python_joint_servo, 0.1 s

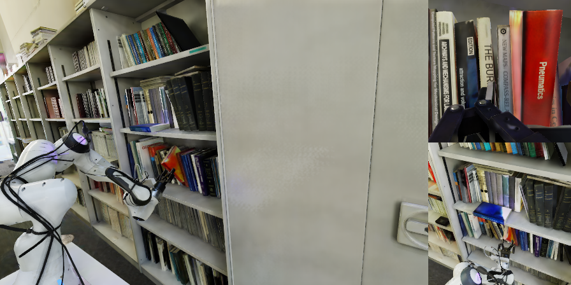R joints 61 65 -40 -114 -138 88 8, 713 173 180, 87 13 48, 0 -97 25, 74. Camera -131 -813 611, 79 58 -21, 58 -81 -8
arm.servo_j([1.058, 1.126, -0.691, -1.989, -2.405, 1.540, 0.147])
arm.gripper.move(0.074)

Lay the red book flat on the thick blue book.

arm.servo_j([1.051, 1.126, -0.697, -1.980, -2.412, 1.548, 0.150])
arm.gripper.move(0.034)
